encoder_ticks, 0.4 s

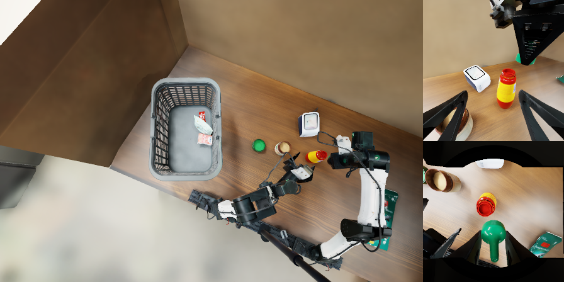R joints 17 123 127 -90 0 -14, 405 -129 200, 7 2 -100, 51 -86 2, 41. L joints -46 105 33 66 -24 -1, 362 -25 160, 93 -36 -10, -37 -93 -3, 84. Camera 92 328 1199, 17 7 -98, 41 -91 0
2239,3446,3488,1027,2049,1893,41,1527,3245,2420,2798,1772,2032,84

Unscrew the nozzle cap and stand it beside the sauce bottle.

2205,3406,3437,1032,2050,1912,0,1572,3028,2377,2549,1756,1929,84
